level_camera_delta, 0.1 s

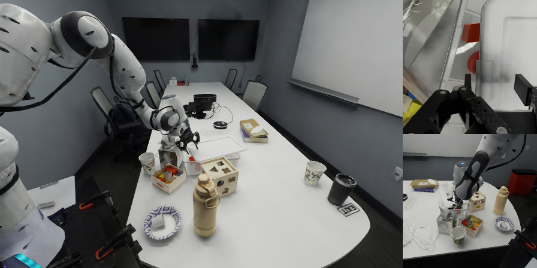R -54 519 794, 28 95 14, 88 -31 37, 58. Camera 657, 0 46 89, 100 0 0

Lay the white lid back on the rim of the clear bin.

R496462496499499501530
